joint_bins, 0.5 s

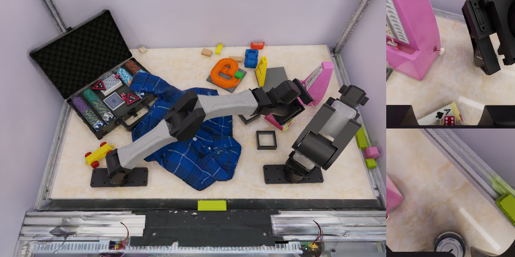R joints -42 67 26 -17 0 0, 174 -464 18, 39 -37 -84, -68 -74 0, 64. L joints -71 150 133 -24 -1 -1, 212 -313 35, 25 -70 -67, -94 -35 0, 27. Camera -325 20 950, 48 2 -88, -1 -100 -3

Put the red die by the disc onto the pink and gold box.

103 84 168 43 104 89 221 124 74 75 125 112 112 92
